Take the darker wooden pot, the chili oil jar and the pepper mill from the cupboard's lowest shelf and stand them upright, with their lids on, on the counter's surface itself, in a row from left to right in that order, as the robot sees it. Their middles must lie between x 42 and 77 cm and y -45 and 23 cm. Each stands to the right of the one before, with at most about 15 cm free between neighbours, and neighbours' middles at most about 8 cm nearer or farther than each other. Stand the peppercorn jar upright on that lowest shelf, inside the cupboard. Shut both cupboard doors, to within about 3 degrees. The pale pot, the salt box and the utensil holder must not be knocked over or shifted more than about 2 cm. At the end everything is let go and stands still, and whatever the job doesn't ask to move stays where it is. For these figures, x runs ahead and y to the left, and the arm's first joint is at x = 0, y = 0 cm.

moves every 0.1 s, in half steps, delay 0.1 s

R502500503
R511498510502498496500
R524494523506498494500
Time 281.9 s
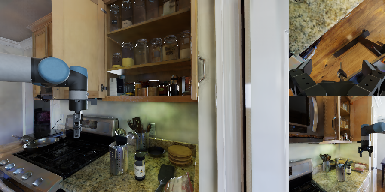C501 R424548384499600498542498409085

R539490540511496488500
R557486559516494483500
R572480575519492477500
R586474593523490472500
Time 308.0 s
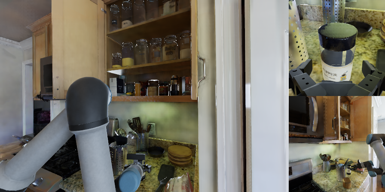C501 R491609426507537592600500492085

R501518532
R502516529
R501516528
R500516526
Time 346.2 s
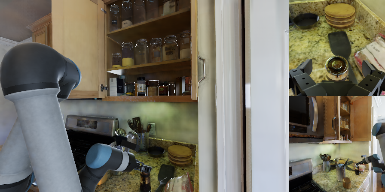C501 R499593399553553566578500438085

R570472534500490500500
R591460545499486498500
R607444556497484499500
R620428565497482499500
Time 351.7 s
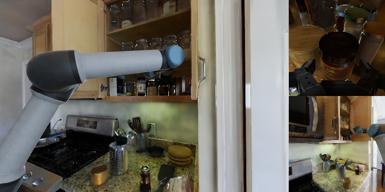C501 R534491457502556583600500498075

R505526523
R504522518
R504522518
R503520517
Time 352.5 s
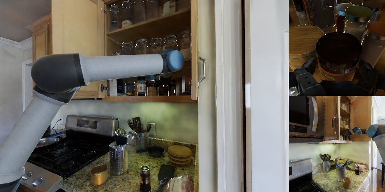C501 R534493460502556583600499498075

R503514505
R503514505499500503460
R503514505499500503460
R502514503499500503460
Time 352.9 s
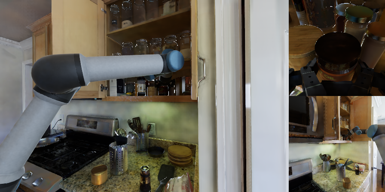C501 R534493460502556583600499498062

R504514502
R504514502
R503514501
R503514501
R503506501
R503498501
R503486501
R503474501
R501476502
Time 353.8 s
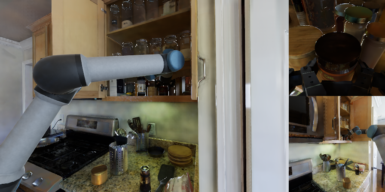C501 R534492461502556583600500498062

R500480500
R500488500
R500494500
hold
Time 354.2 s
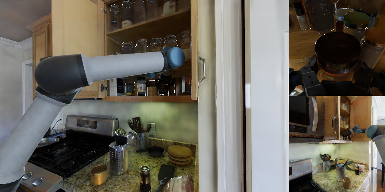C501 R535490461502556583600500498062

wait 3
R495498489500502500490
R484494458500506500490
R463490417500510500490
R438490376499516498490
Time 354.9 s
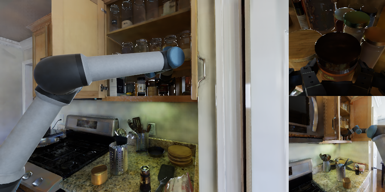C501 R534490459502556583600501497062

R417496351499518498490
R407504350501518497490
R418508375501516497490
R439508413502512499490
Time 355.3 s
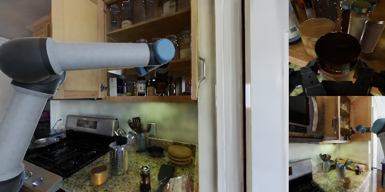C501 R526490444508556582600501490062

R460504447502508499490
R477500470
R488498484
R492496491
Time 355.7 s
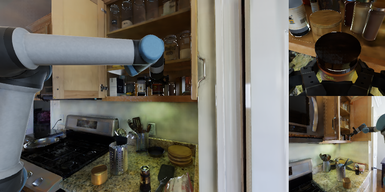C501 R521491436511556582599500486062

R494496494
R495496496
R496496498
hold
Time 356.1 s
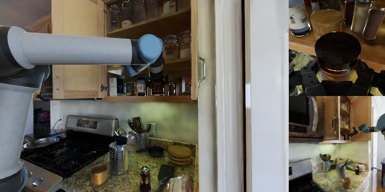C501 R520491435512556582599500486062

hold
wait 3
R503508501
R507530496
R511562488
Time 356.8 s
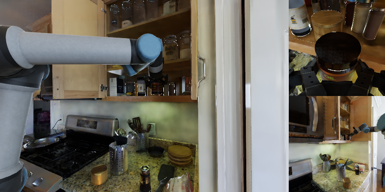C501 R520490435512556582599500486062

R514604477498502501490
R514644466498504501490
R508682453498506501490
R496712441500508500490
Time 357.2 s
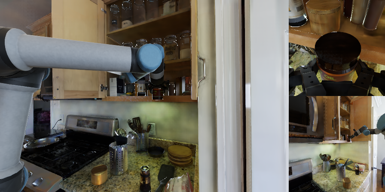C501 R521501433512556582599500485062

R477736429500508500490
R455752420500508500490
R458696436499506498490
R436698431499506498490
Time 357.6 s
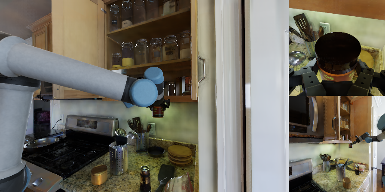C501 R520528425515556582598501482062

R415698428499508498490
R392708421500508500490
R368710417500508500490
R392658435500506500490
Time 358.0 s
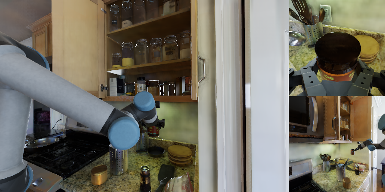C501 R511553416517556581598500479062

R380644440500506500490
R375628443500506500490
R368620446500506500490
R371606451
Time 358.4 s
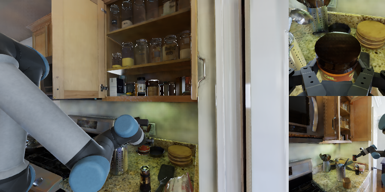C501 R497572408519556580597500476062

R385586458500506500490
R411560470
R441538480
R465522489
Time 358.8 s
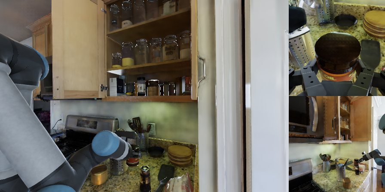C501 R483583403521556580597500474062

R482512494
R491506496
R496502498
hold
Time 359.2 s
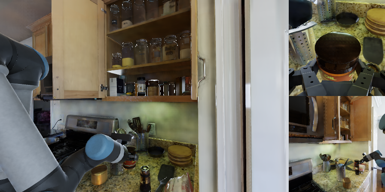C501 R480584402522556580596500473062

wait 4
R498510504500502500490
R496520505500504500490
R494532509500508500490
R492540510500510500490
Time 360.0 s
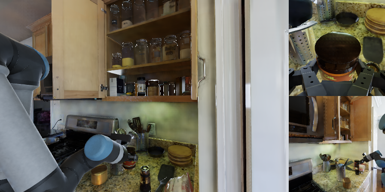C501 R479585402523556580596500473062

R492546510500510500490
R490548511500512500490
R490548511500512500490
R490548511500512500490
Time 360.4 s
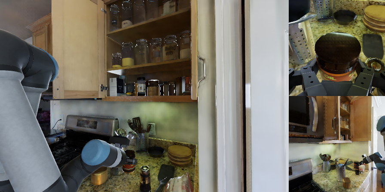C501 R479590403526556579595500469062

R490548511500512500490
R490548511500512500490
R489548512501512502490
R489550512501512502490
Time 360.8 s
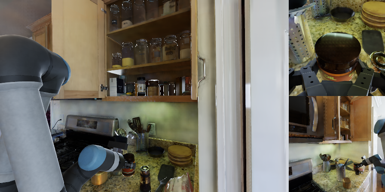C501 R478595404530556577593499464062

R489550512499512503490
R490550511498512501490
R490550511498512501490
R490550511500512500490
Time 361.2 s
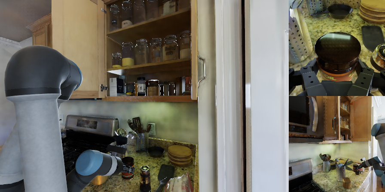C501 R476601406534556576591500459062

R490548511500512500490
R489548512500512500490
R491548512500512500490
R491548512500512500490
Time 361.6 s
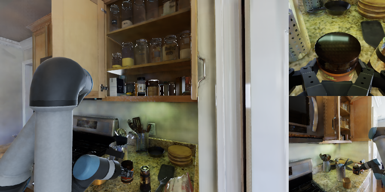C501 R475606407538556574589500455062

R491548512500512500490
R491548512501512502490
R491548512501514502490
R491548512501514502490
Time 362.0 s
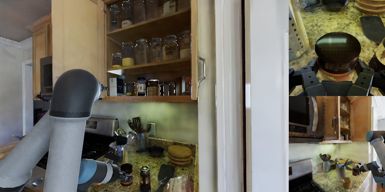C501 R474612408541556572587500450062

R492546510500512500490
R494544509500510500490
R497538507500506500490
R498534504
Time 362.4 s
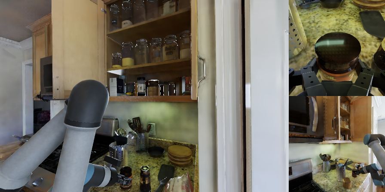C501 R473617410545556570584500446062

R499528503
R499522503
R499516503500502500523
R499512503500502500523
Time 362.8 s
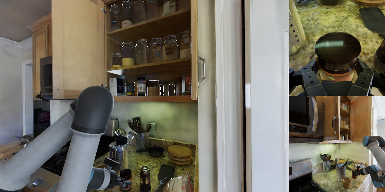C501 R473620410545556570584500445062

R500508500500502500523
R500506500500500500523
R500504500500500500520
R500504500498500501505
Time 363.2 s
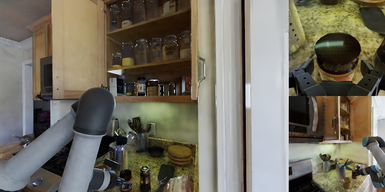C501 R473621410546556569583500445082

R500504500
R500504500
hold
hold
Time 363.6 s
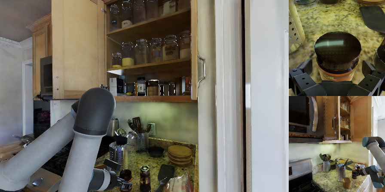C501 R473621410546556569583500445085

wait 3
R497492495
R494488490
R491478485
R488472481
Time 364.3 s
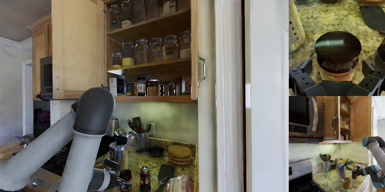C501 R473621409546556569583500445085

R488466481
R488462481
R487460482498500501500
R487460482
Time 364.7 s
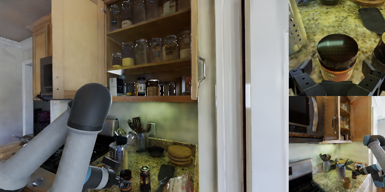C501 R471617407546556569583500445085

R487460482
R487460482
R488460481499500503500
R489460483
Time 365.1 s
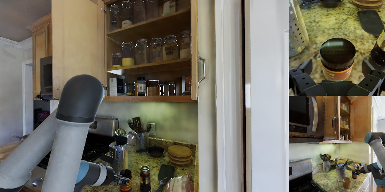C501 R470613406545557568583500445085

R489460483498500504500
R489460483
R487460482
R487460482
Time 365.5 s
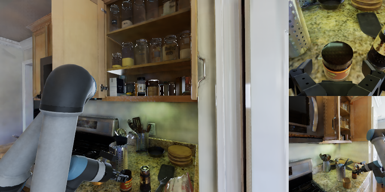C501 R469608404545558568583500445085

R489468486
R492478491
R496488493
R497494495
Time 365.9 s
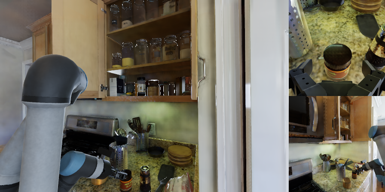C501 R468604402545559568584500445085

R498498497
hold
hold
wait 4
R516492499502502499500
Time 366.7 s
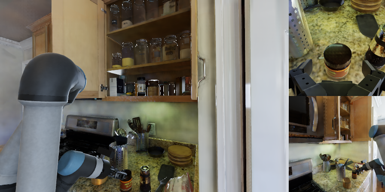C501 R467603401544559568583500445085

R557468493507506496500
R619430480515512493500
R687378457523518488500
R668390460520516490500
R709340427525518487500
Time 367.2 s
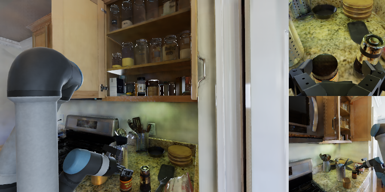C501 R479597399549554569581501442085

R657372438520514490500
R692314400524518485500
R646350417519514488500
R672286372522518482500
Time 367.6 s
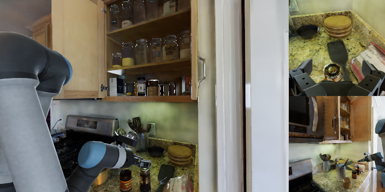C501 R501579391556545570577503436085

R629328397517514485500
R639264353521518480500
R600314384516514483500
R598258347516516481500
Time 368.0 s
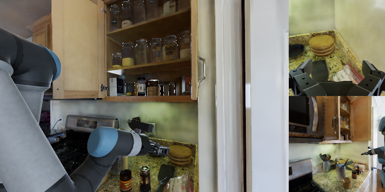C501 R519556377563535569573503432085

R568310382512512485500
R558268358513514483500
R535322394510510486500
R523296382508510483500
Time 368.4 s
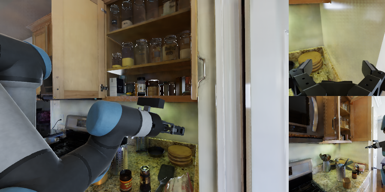C501 R529531361569526567569503428085

R509298389508510483500
R500324406506508487500
R498370433505506490500
R496418460503504493500
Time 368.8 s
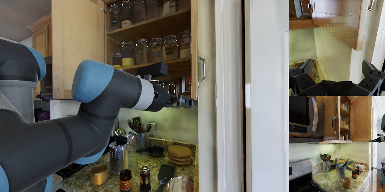C501 R531509348574520565566501425085

R498456478
R498476489
R500488496
R501492497
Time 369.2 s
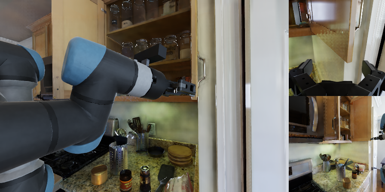C501 R530502345575517564565500424085

R502496499
hold
hold
hold
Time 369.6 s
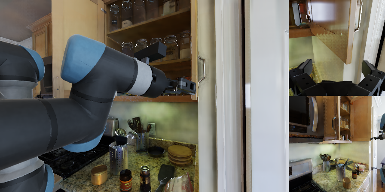C501 R530501344575517564565500424085

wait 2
R508504509
R518506517
R525508525
R529508527
R531510530
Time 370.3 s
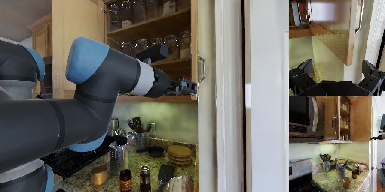C501 R532501346575517564565500424085

R533510531
R534510533
R535510530
R531510535
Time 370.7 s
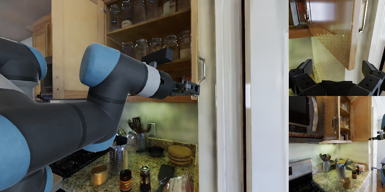C501 R536502350575517564565500424085

R528510537
R525512541
R519510535
R503508531
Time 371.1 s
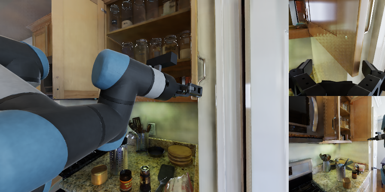C501 R539503354575517564565500424085

R488506526
R473504524
R466504521
R460502523
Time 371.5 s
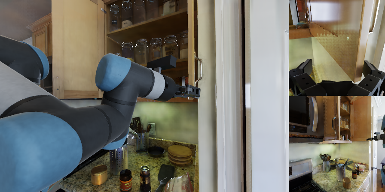C501 R539504357575517564565500424085

R457502522
R454502521
R454502521
R454502524
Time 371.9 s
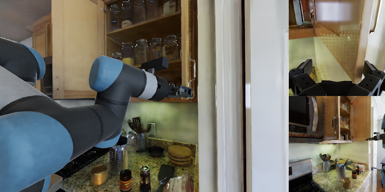C501 R534504359575517564565500424085

R454502524
R454502524
R456502525
R456502525
